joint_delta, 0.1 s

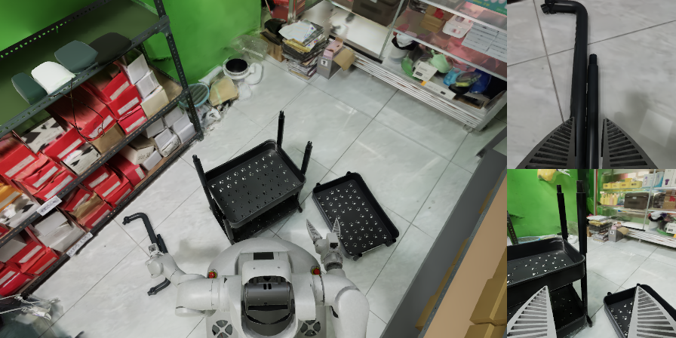R joints -127 3 9 -163 6 -18 5, 338 -267 529, 93 -1 -38, -2 -100 0, 119. L joints 52 -7 -52 -89 38 49 -39, 314 563 119, 37 20 -91, 46 -89 -1, 37. Camera -138 21 1786, 52 1 -85, -3 -100 -3

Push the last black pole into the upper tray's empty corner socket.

R500500500500500500500501 L459505476583481465551501
